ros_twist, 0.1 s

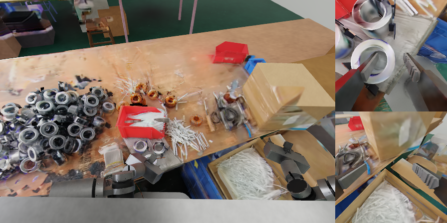R 426 -564 123, 79 -40 -48, -45 -89 0, 78. L 345 35 36, 43 -29 -85, -57 -82 0, 42. Base. Camera 80 -2 809, 60 -3 -80, 1 -100 4

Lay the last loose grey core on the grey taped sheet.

right_twist: {linear: {x: 0.000, y: 0.000, z: 0.000}, angular: {x: 0.00, y: 0.00, z: 0.00}}
right_gripper: {position: 0.078}
left_twist: {linear: {x: 0.052, y: 0.050, z: 0.183}, angular: {x: -0.04, y: 0.02, z: 0.02}}
left_gripper: {position: 0.042}
cmd_vel: {linear: {x: 0.000, y: 0.000}, angular: {z: 0.00}}
